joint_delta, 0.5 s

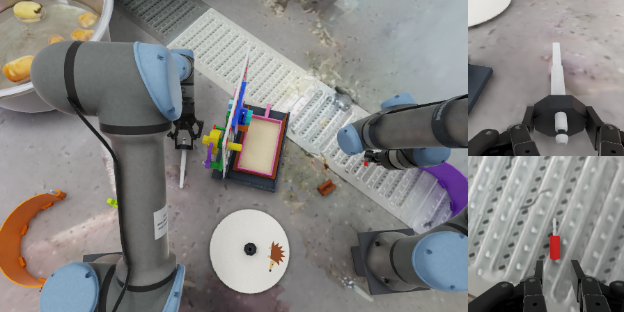R joints -70 -114 -134 -190 -80 220, 316 -454 72, 24 -10 -97, -37 -93 0, 28. L joints -96 -142 -88 -93 90 -181, 426 200 45, -79 7 -61, 10 99 -1, 51. Camera 43 84 973, 34 -6 -94, -8 -100 3

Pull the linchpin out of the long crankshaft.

R500500500500500500501 L500492501506500500460
